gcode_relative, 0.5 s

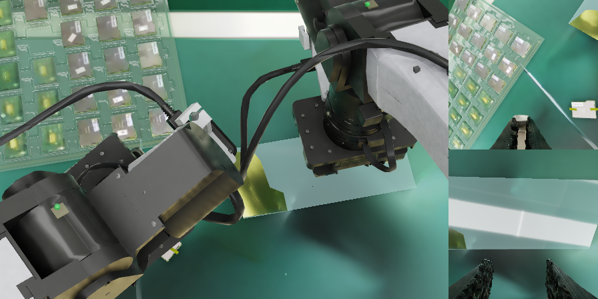R 258 -154 66, -5 -6 -100, 19 -98 5, 41. L 219 50 132, 54 -4 -84, -65 -65 -39, 9. Camera -7 3 854, 33 -4 -94, -2 -100 4

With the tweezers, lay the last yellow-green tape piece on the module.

T1 G91 G1 X-0.1 Y0.4 Z-0.5 A0.0 B0.1 C0.0 S41.8
T2 G91 G1 X10.7 Y35.6 Z-23.9 A9.8 B17.0 C0.4 S0.0
